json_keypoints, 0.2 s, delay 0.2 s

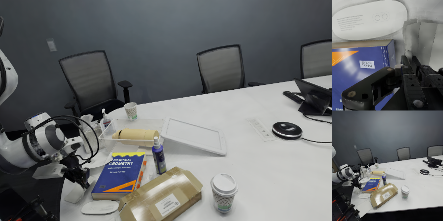R 373 123 55, 7 -24 -97, -29 92 -25, 9. Camera 121 -518 665, 72 51 -47, 53 -84 -12
{"arm": {"points": [365.0, 151.9, 170.8, 377.2, 109.6, 58.3, 368.9, 136.1, 51.1]}}

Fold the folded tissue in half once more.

{"arm": {"points": [361.7, 155.2, 185.3, 373.2, 116.7, 71.8, 367.5, 135.2, 66.7]}}
